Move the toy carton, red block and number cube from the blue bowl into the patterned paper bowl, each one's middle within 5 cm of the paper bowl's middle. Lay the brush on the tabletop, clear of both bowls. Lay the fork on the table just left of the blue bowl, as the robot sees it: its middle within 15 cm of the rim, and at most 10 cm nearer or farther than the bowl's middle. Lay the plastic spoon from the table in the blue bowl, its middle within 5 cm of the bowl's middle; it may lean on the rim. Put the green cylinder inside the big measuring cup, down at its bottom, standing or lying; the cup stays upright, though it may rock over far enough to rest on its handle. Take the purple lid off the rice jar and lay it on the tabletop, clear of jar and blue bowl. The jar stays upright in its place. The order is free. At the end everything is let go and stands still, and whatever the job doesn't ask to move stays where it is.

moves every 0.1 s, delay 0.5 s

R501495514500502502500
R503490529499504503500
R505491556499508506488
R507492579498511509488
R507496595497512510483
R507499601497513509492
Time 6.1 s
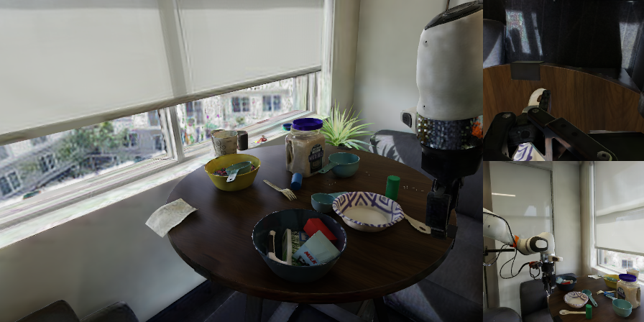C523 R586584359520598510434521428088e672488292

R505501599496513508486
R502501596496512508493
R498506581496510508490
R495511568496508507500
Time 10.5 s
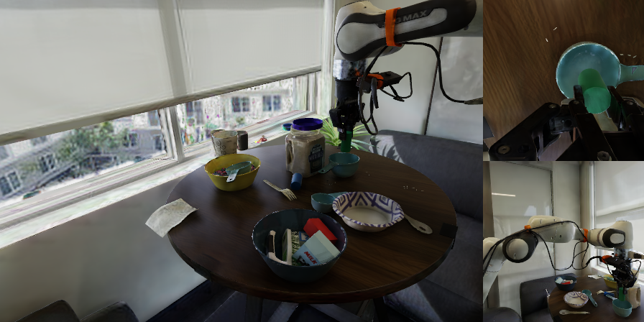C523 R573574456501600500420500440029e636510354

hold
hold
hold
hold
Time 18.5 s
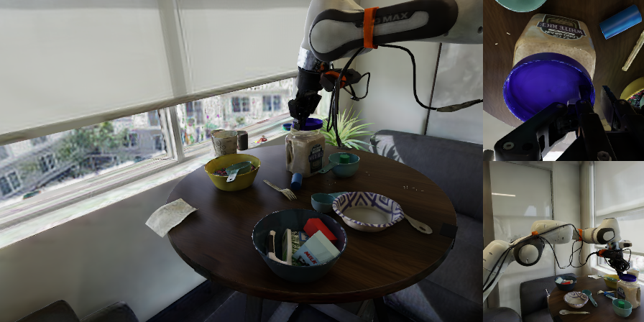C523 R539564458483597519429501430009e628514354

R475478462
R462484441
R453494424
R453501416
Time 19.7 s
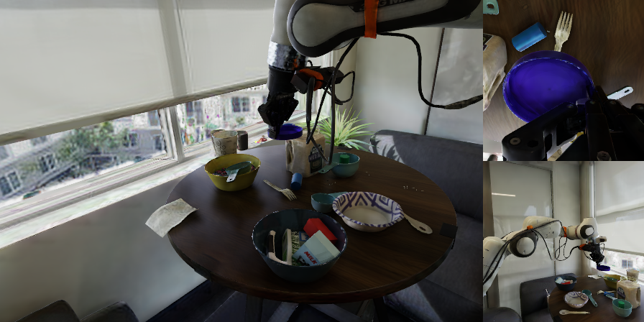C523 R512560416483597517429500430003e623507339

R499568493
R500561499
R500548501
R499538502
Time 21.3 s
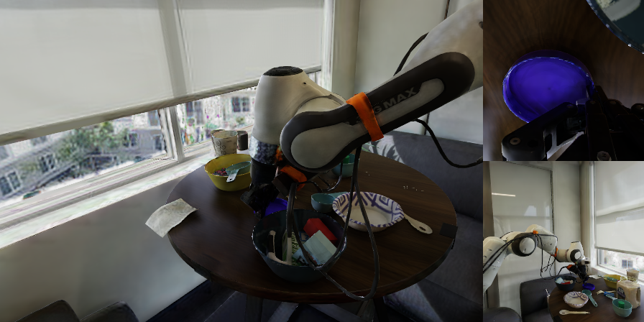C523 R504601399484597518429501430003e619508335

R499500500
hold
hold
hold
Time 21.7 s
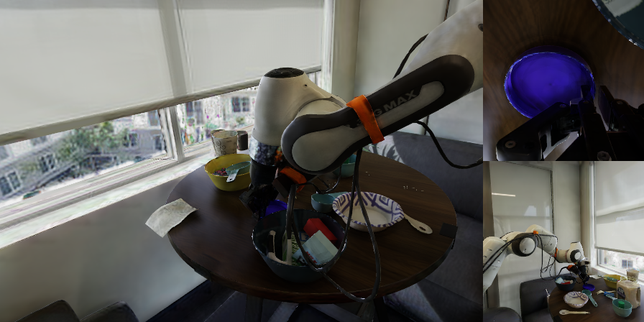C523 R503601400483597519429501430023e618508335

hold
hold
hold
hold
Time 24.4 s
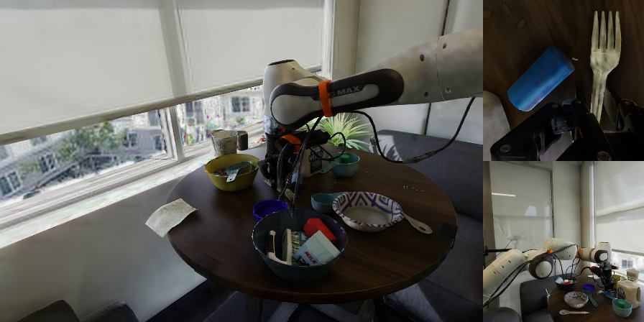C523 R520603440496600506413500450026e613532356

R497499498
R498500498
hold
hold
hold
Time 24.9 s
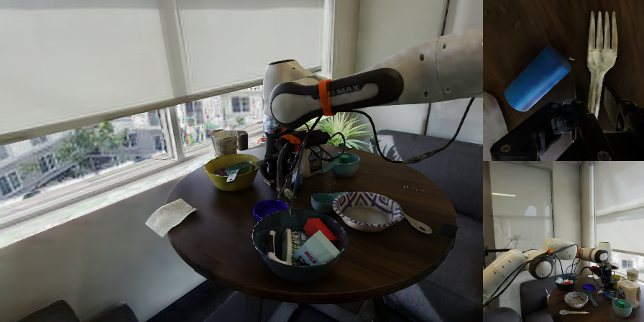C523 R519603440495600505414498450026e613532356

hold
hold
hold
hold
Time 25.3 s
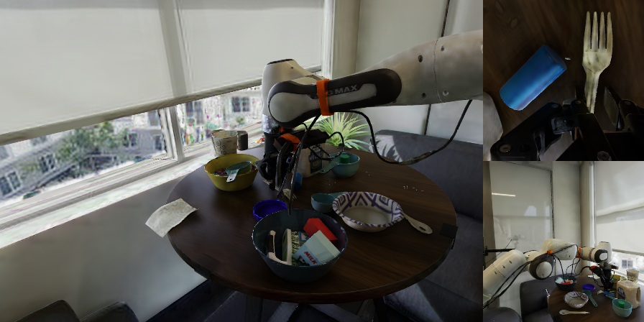C523 R518603439495600504414498449026e612533356

R501501500
R501503500
R501504500
R501506500
R501507500
R501507500
R501507500500500500474
R501507500500500500474
R501507500500500500476
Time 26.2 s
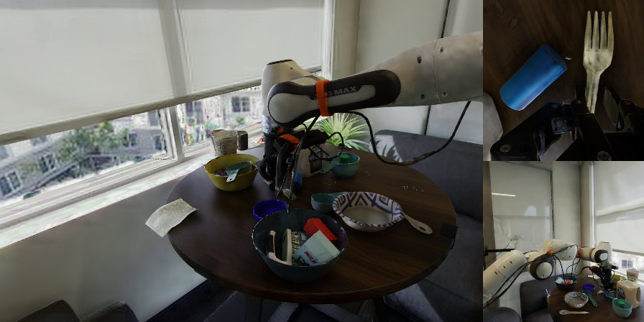C523 R519603439496600504414498449026e612534356

R500507499500500500486
R500507498500500500488
R500507498500500500489
R500507498500500500489
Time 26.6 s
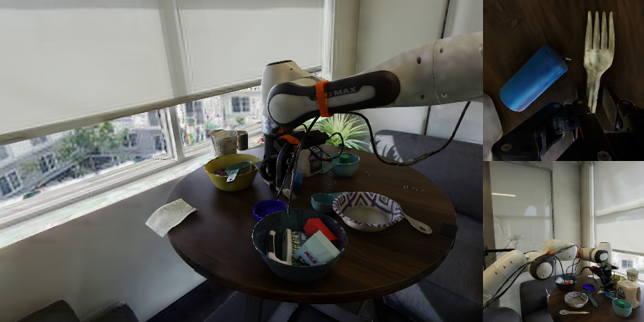C523 R519603440496600504414498449013e612534356

R500507498
R500507498
R500507498
R500507498
R500507498
R500507498
R500507498
R500507498
R501493497
R502480495
R503459487500499500490
R504438479
R495422463501495499490
R487414451502493499490
R472435437503489498490
R463458429504487496490
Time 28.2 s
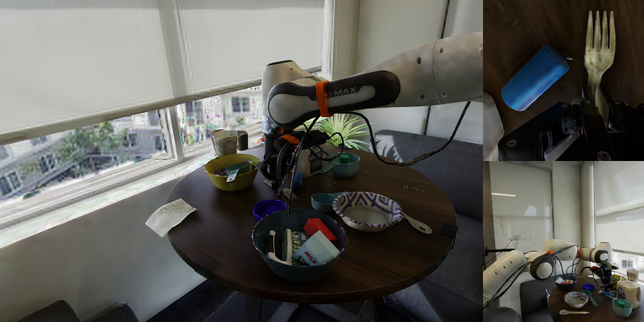C523 R519603440495600504414498449011e612532356

R458481426505486495490
R456493427506485495490
R457496429507486496490
R457496432508487498490
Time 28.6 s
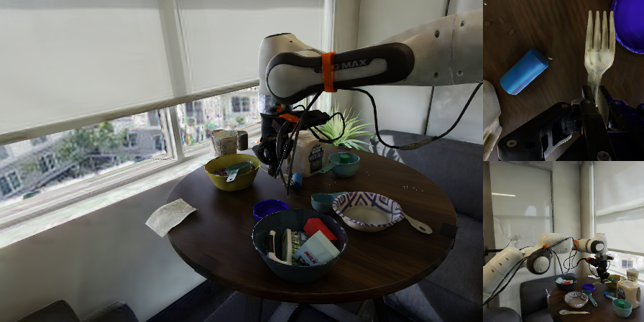C523 R514583427494600504418497443011e611527350

R455495433509487500490
R453495435510487502490
R451496435510487504490
R451498435510488505490
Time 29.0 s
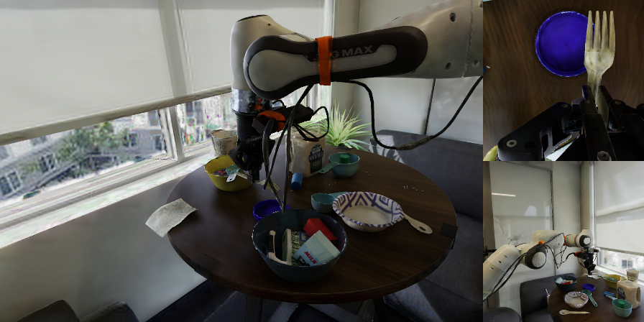C523 R498580402496600506429501430011e607524341

R470514446507489499490
R490529458505490493490
R508536478503494491490
R521537493502497490490
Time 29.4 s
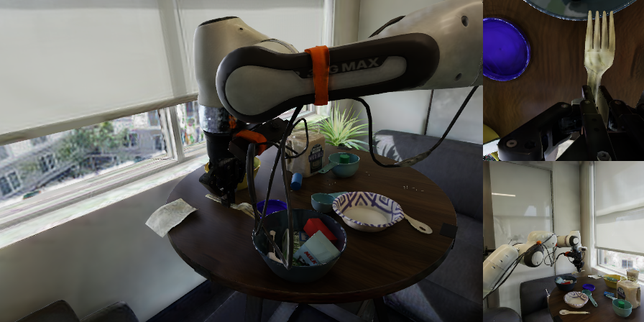C523 R484582378494599511442505419011e601525332

R526527503502498494490
R526517506502499497490
R523507507503499499490
R523499505503499500490
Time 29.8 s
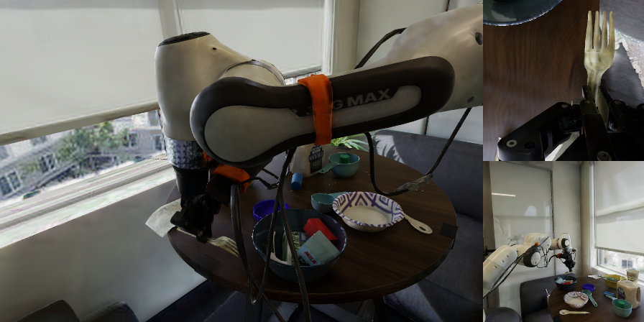C523 R477591360496599514452510413011e598527326

R520494503503499501490
R520495503503500500490
R516495503
R513495502
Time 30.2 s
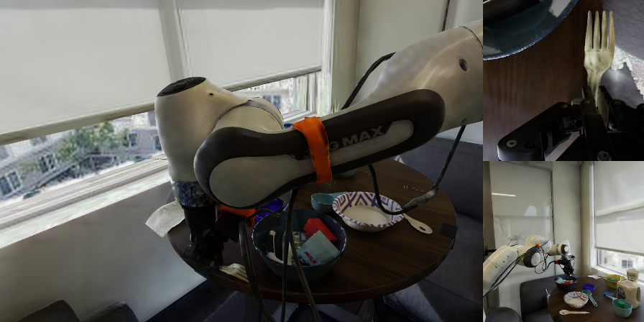C523 R482603360502599512454512412011e599526326

R510495502
R509495503
R508495503
R508495503
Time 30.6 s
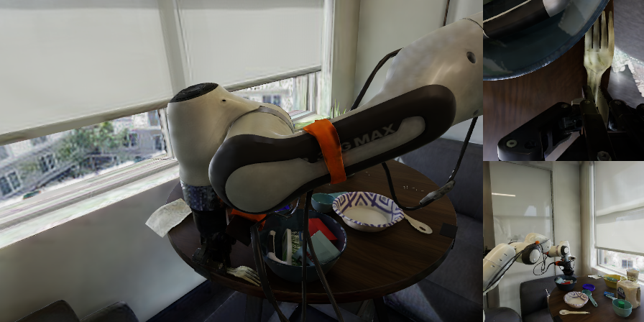C523 R485603360501599513454512412011e601522326

R507495503
R504495502
R501495501
R498495501
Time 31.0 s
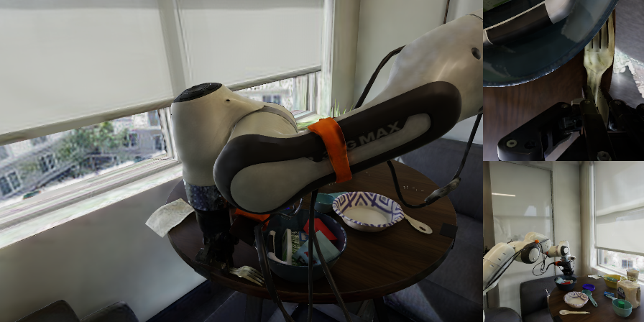C523 R486603360501599513455512412011e602521326

R497495500
R496496500
R497497500
R498498500
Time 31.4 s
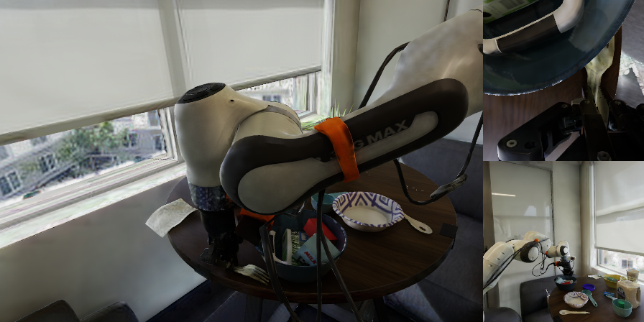C523 R488603361503599515455514412011e603519326

R498499500
hold
hold
hold
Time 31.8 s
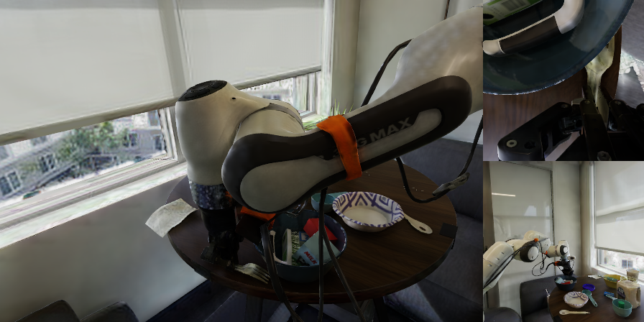C523 R488602361502599515454514412011e604519326

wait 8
R499504500
R499506500
R499506500
R499506500
R499505500500500500514
R499504500500500500514
R499503500500500500514
R499503500500500500506
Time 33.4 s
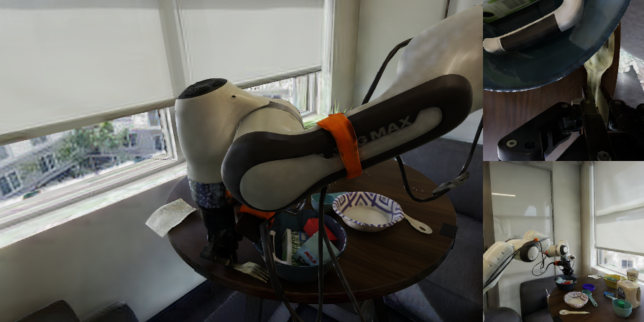C523 R488602361502599515454514412011e604519326

R499503500
R499502500
hold
hold
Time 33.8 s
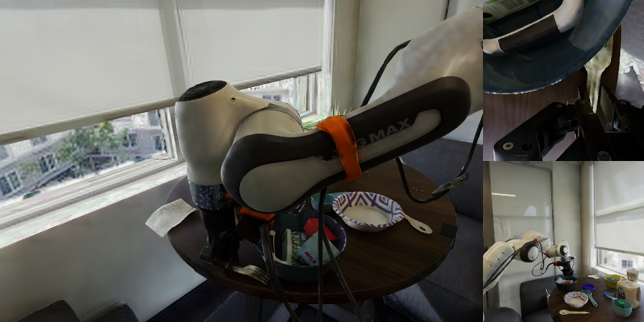C523 R488603361502599515454514412025e603519326

hold
R499488499
R499475497
R500452496
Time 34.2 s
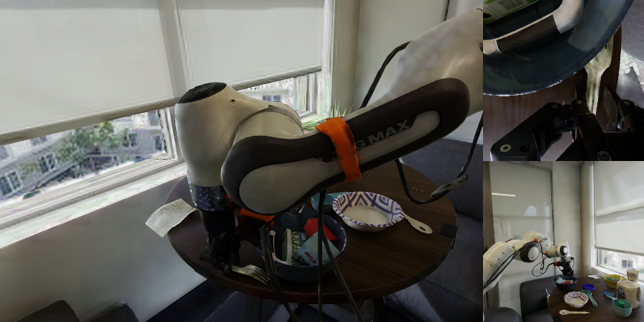C523 R488603361502599515454514412025e603519326

R504434495
R526430494501504502509
R547433492502509504509
R573450490502514507518
R594465488503518508511
R608479486502520510521
R622491484502522510512
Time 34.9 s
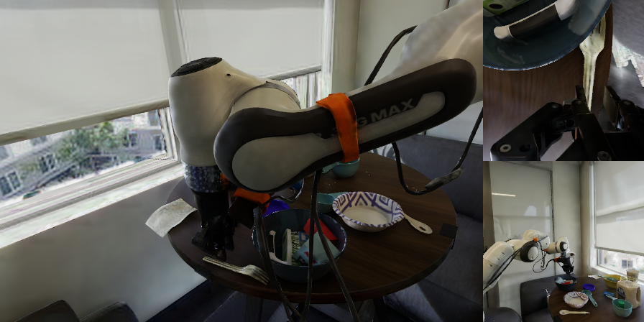C523 R486587361498599517451514414031e608514324

R619519482500519506516
R612548480498515502507
R587559482497509498505
R556543488497505499500
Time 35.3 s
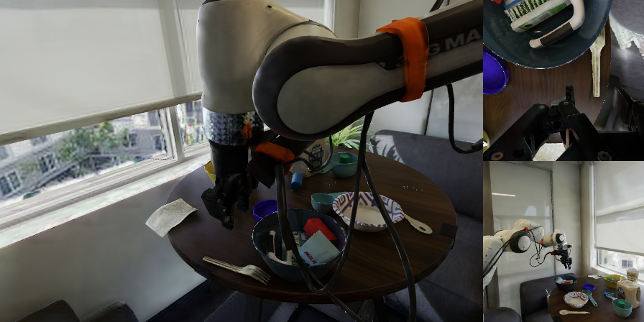C523 R498567361486596523436509424050e625500319

R533519493498503500500
R520504496
R515498497
R513498498
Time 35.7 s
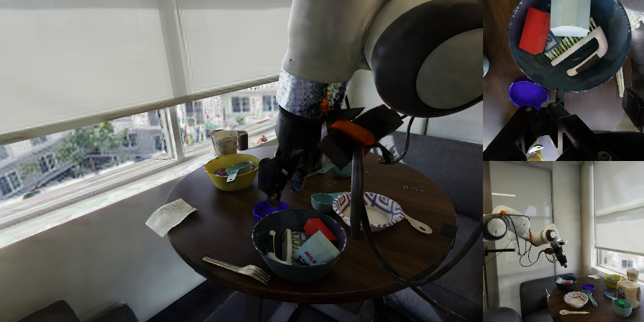C523 R522573358486596526426507433062e644490312

R511499498
R508500498
R504500499
hold
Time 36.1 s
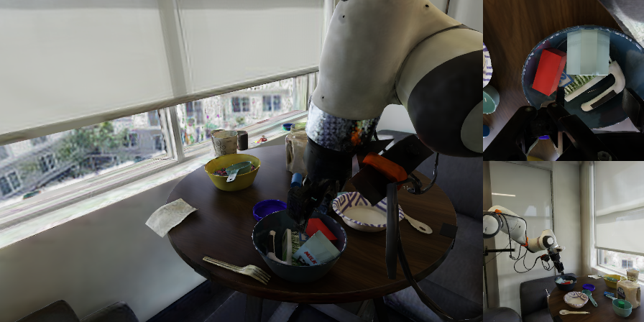C523 R526576357487596526425507434062e649488310

hold
R498501501
R498501501
R498501501
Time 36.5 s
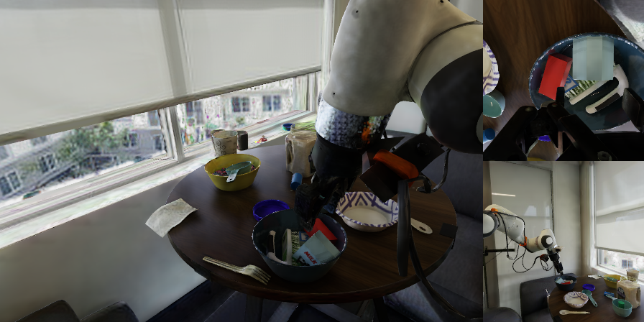C523 R529576356486596525424506435062e651488309

R498501500
R498501500
R498501500
R498501500
R498501500
R498507499500498503500
R498512497500496506500
R500522497500497505500
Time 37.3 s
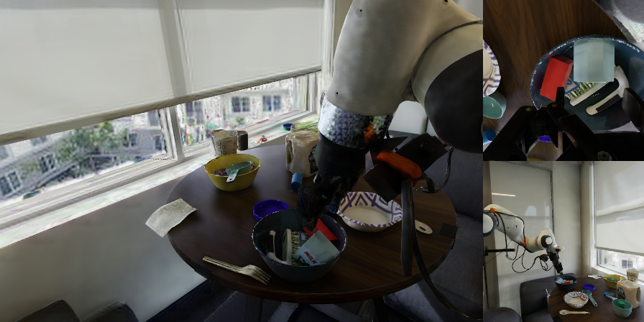C523 R529576356486596525424506435062e652488309

R504529498500498503500
R505528498
R504525499
R502520500
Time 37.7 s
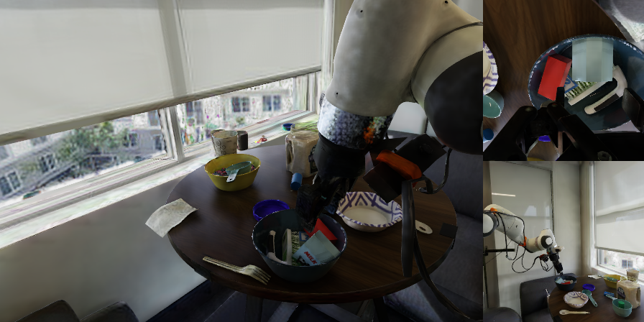C523 R528578356482595524426503433062e652488309

R502517501
R501513502
R501511502
R501506502
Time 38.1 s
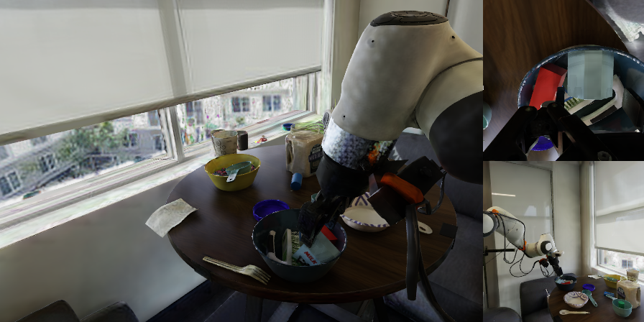C523 R528586355480595523427501432062e651488309

R501503502
R501501502
R501500503
R501500503
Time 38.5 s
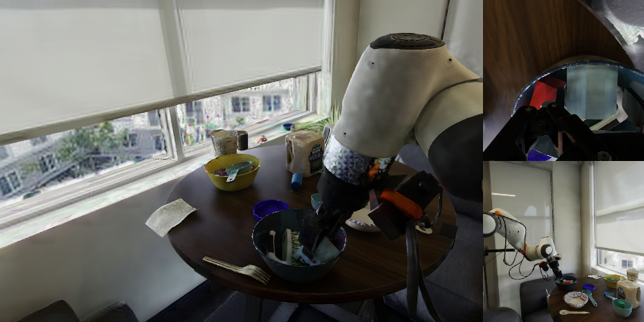C523 R528590355480595522427501431062e650488310

R501501502
hold
hold
hold
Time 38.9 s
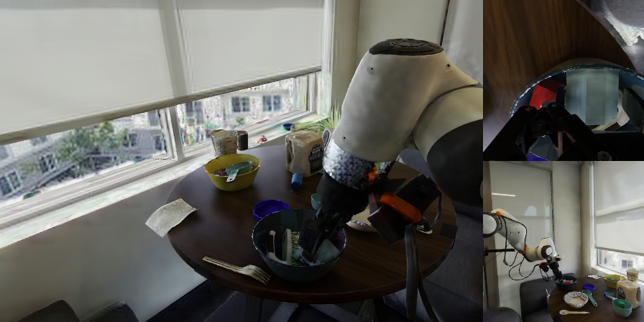C523 R528591355480595522427501431062e649488310

hold
hold
R500499499500500500460
R500499499500500500460
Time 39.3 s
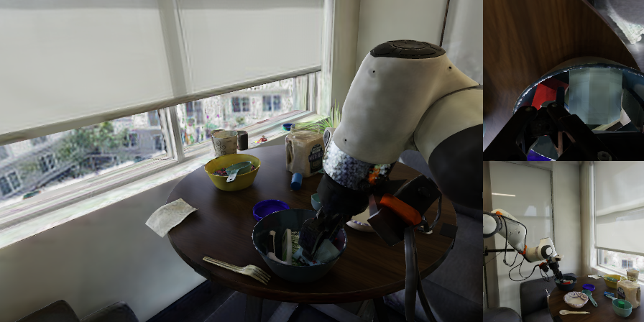C523 R529591356480595524427502432062e649488310

R500499499500500500460
R501499499500500500460
R503483497500500500460
R505467495500500500460
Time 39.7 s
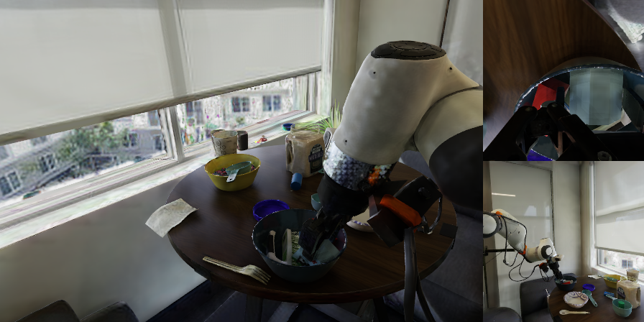C523 R529591356480595524426502432055e649488310

R506441496
R508419498498500499490
R523425516491502495490
R537440534484503490490
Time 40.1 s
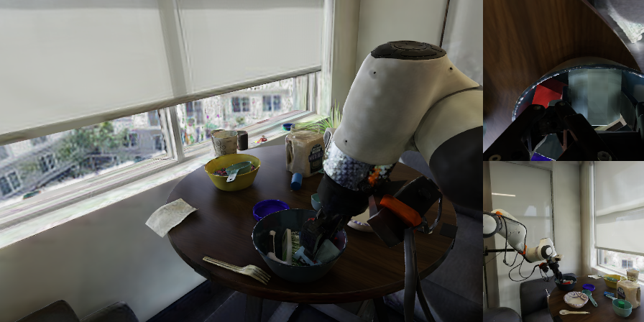C523 R529591355480595524426502432051e650488310

R550470553478504486490
R553492564475505485490
R552507565473505484490
R547514563472505484490
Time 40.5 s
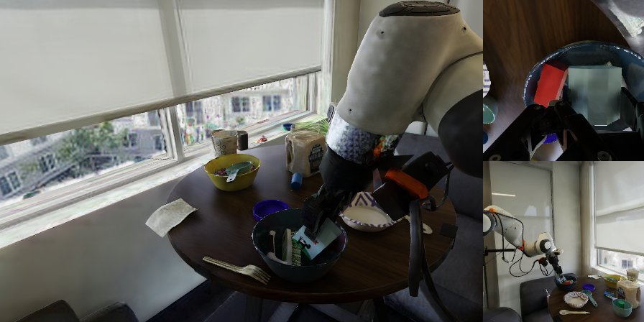C523 R530574356481595525425502434051e654487308

R537525555474503485490
R528534549477502487490
R515539533482501491490
R505541521486500494490
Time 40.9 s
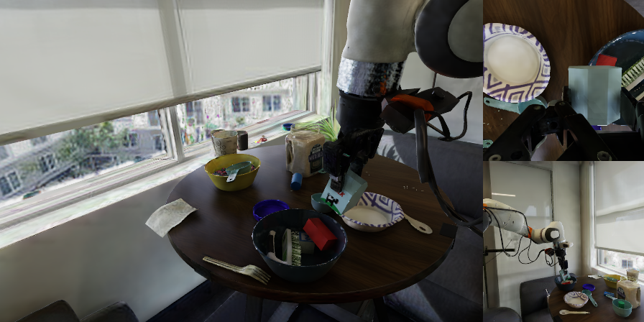C523 R552568377499600504418502442051e654488313

R498534508490498497490
R495526501492498499490
R493517498494498501490
R492512499496498503490
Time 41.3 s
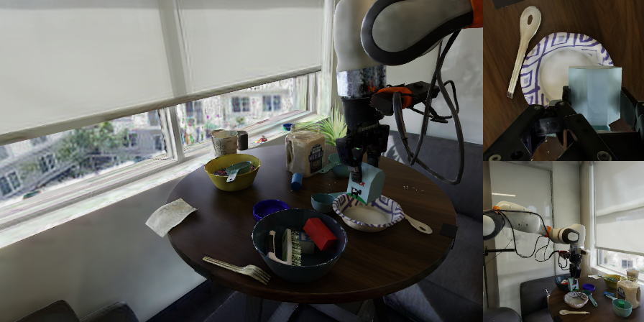C523 R564578392512598487415503447051e646491322

R492509500496498504490
R492508499497498504490
R493506498497498504490
R494503497497498504490
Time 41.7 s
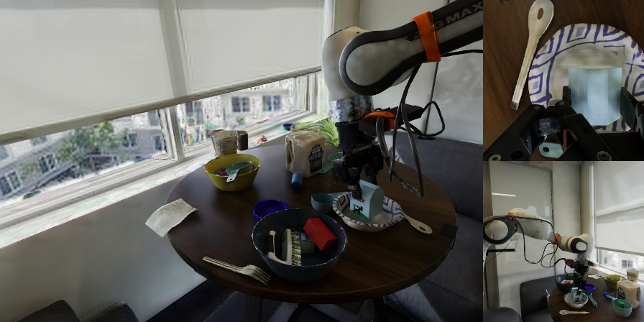C523 R565590395518597481415505447051e640494329

R495501497496498504490
R495500497496498504490
R495500497496498504490
R495500497497498504490
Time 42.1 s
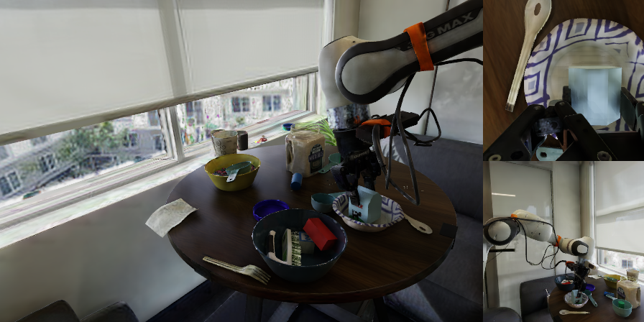C523 R565592395517597481415505447051e639495329

R496500497497498503490
R496500497498499502490
R496500497
R497500498
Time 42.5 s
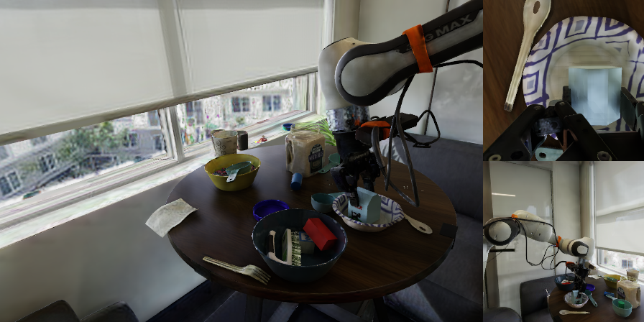C523 R565593395517597480415504447051e638495330

hold
hold
hold
R499500500500500500514
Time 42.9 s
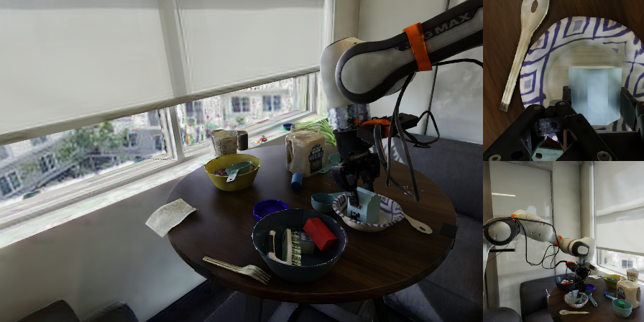C523 R564593395514596478416500446051e639495330

R499500500500500500513
R500500500500500500513
R500500501501500499508
hold
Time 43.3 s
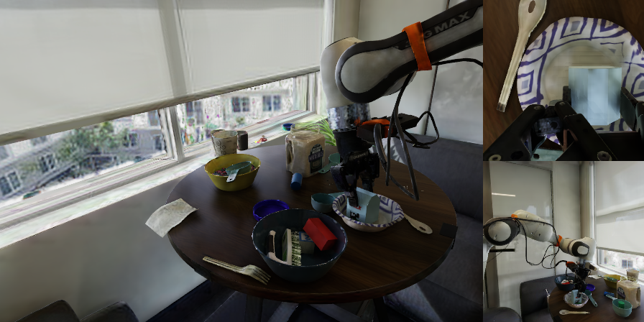C523 R564593394514596478416500446051e638495330

R501499502
R501499502
R501499502
R501499502
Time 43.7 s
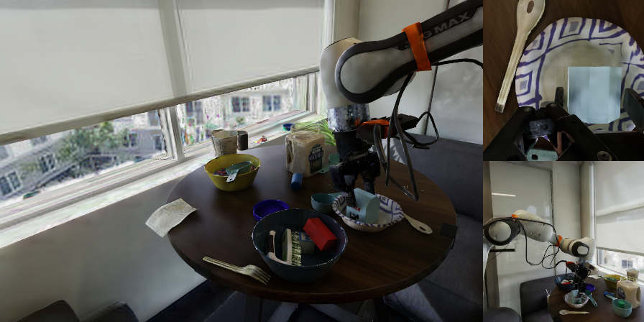C523 R563593394514596477416500446064e638495330

R501499502
R501499502
R502499502
R502500501
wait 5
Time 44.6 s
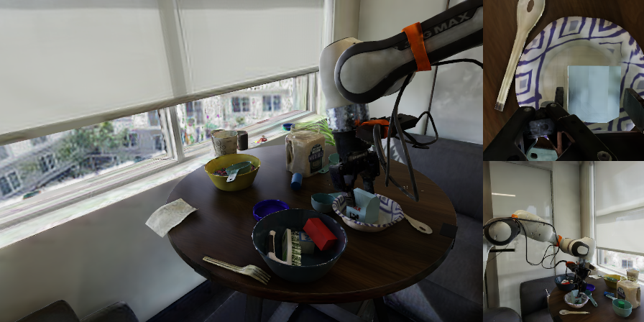C523 R563593394514596478416500445064e638495330

R499484501
R497468504
R489458495501489504500
R482454485502478507500
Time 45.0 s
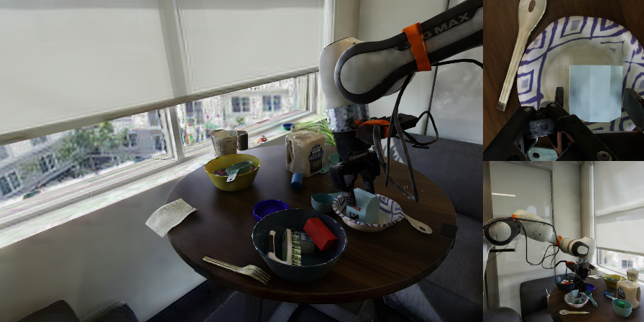C523 R563593395515597478416501446064e638495330

R475466472503465510500
R472479463505456511500
R470490461507452512500
R470498462508450512500
R473502462509449510500
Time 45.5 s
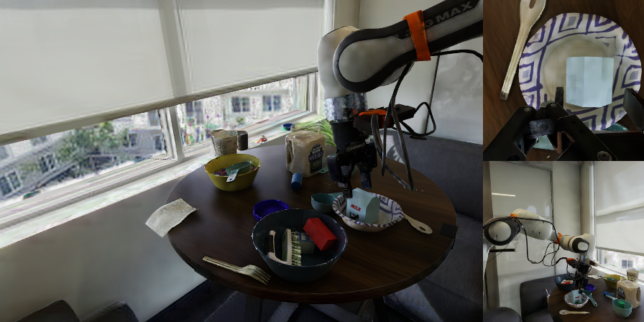C523 R559584395512597482419499441064e639495328

R474502463510448508500
R474501463511448507500
R474500464512448506500
R477504467512452504505
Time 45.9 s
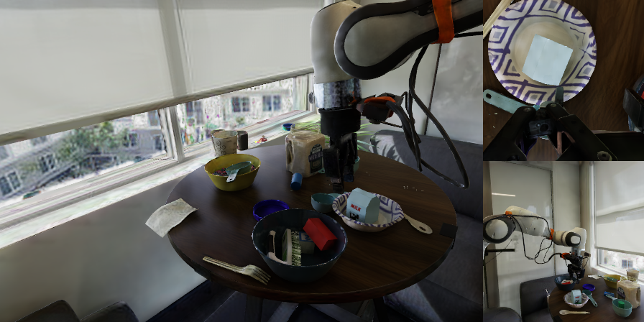C523 R546579383506600494458497409064e641492323

R480509470512455502505
R490508481508469501500
R499506491505481501500
R506502499502490501500
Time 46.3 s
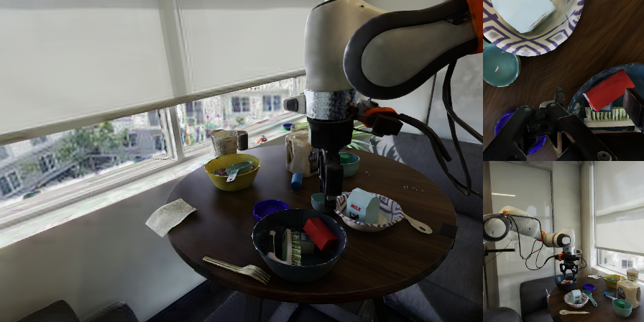C523 R534579372499600507508507401064e642491318

R508499503501494501500
R509498503501496500500
R509498503501497500500
R508499502
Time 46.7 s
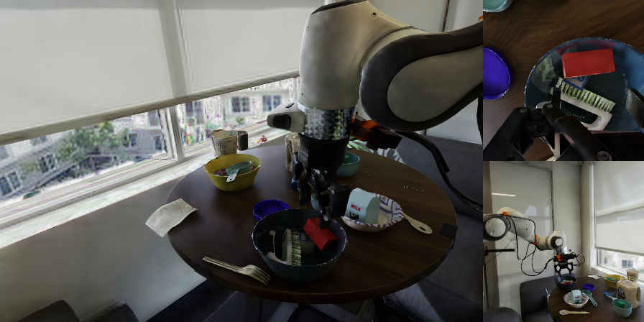C523 R528582365495599514535515408069e642491316

R506499501
R504500500
hold
hold
